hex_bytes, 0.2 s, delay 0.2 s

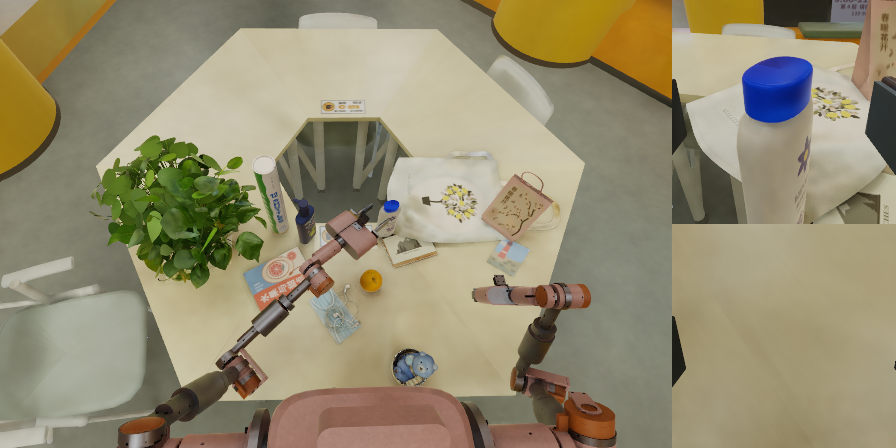R 464 1083 322, -2 96 29, 100 2 -1, 78. L 142 1045 572, 74 14 66, 67 -1 -74, 65. Camera 1258, 1 89 46, 100 -1 0

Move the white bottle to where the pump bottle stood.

8008008008008008000007F37FE8F78008008002B1
